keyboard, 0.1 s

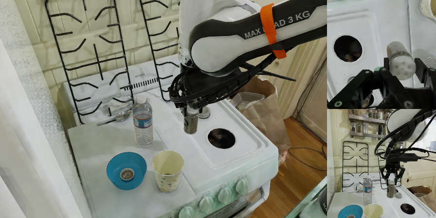R 79 479 527, 2 100 2, -96 2 -28, 42. Camera 681, 0 67 74, 100 0 0

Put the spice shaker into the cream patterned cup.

> a8 r3 s13 q1 x40
